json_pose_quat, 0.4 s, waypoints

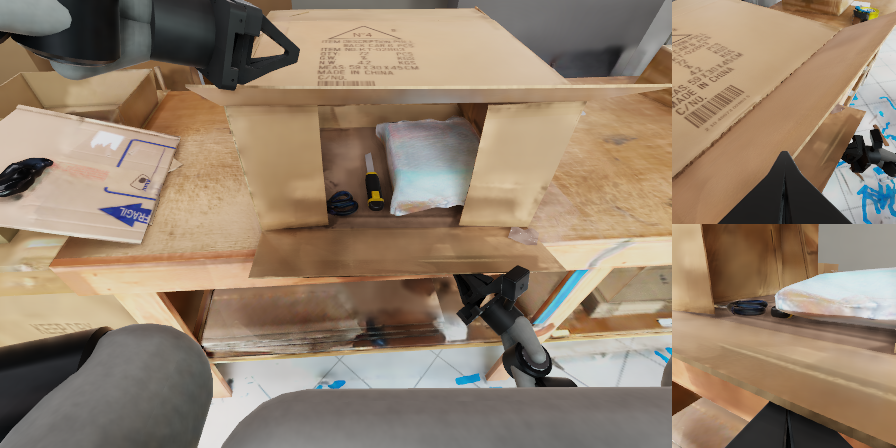R 455 -168 13, 81 56 15, 57 -82 0, 0. L 438 110 414, 55 -75 -37, -81 -59 -1, 0. Base. Camera 64 59 537, 70 1 -71, 0 -100 -1
{"right": {"position": [0.455, -0.168, 0.013], "rotation": [0.224, -0.624, -0.194, -0.723], "gripper": 0.000}, "left": {"position": [0.438, 0.110, 0.414], "rotation": [0.252, 0.737, -0.378, 0.500], "gripper": 0.000}, "base": [0.000, 0.000, 0.000]}

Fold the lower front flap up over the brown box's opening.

{"right": {"position": [0.465, -0.168, 0.051], "rotation": [0.207, -0.658, -0.195, -0.698]}, "left": {"position": [0.438, 0.109, 0.414], "rotation": [0.251, 0.735, -0.381, 0.501]}}
